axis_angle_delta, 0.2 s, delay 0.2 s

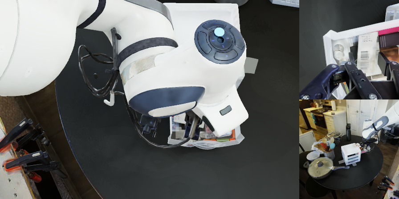R 540 -115 139, 0 0 -100, 66 75 0, 43. Camera 344 -279 916, 16 30 -94, 88 -48 0

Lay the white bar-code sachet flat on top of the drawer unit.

position: 0.0 0.0 0.0; rotation: 0.75 -0.51 -0.41 0.1; gripper: 1.8
